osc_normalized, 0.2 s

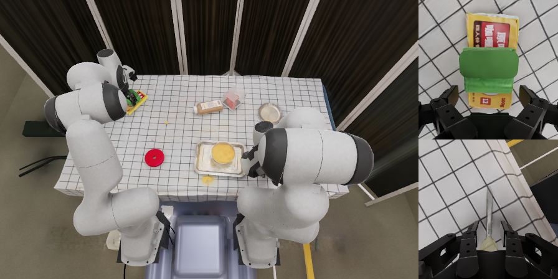R 253 -301 39, -18 -20 -96, -86 51 5, 30. L 645 416 54, -1 -1 -100, -56 -83 1, 85. Camera -155 -32 1107, 47 0 -88, 2 -100 1

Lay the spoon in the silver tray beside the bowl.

[0.001, -0.001, -0.017, 0.000, 0.000, 0.000, 0.30, 0.001, 0.001, 0.202, 0.000, 0.000, 0.000, -1.00]
